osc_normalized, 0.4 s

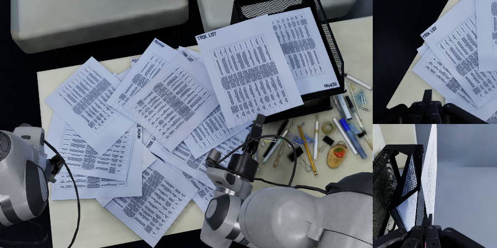R 396 -270 219, 80 -60 4, -2 3 100, 1. L 398 309 176, 0 0 -100, 46 -89 0, 0. Camera 145 4 1261, 27 -7 -96, -27 -96 0

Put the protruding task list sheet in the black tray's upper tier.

[0.148, -0.333, 0.038, 0.012, 0.013, -0.081, 1.00, 0.000, 0.000, 0.000, 0.000, 0.000, 0.000, 1.00]
